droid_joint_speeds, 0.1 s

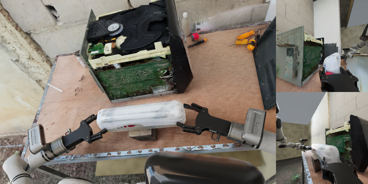R joints -149 -74 27 -102 33 -33 19, 304 42 101, 29 96 4, 96 -29 0, 63. L joints 9 -78 76 43 32 110 -70, 259 333 103, 55 -83 4, -83 -55 0, 62. Camera 1 4 689, 54 29 -79, 16 -96 -24

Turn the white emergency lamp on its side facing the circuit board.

[-0.01, -0.08, 0.03, -0.03, 0.01, 0.11, -0.06, 0.00, 0.10, -0.05, 0.00, 0.28, -0.01, -0.16, -0.07, 0.00]
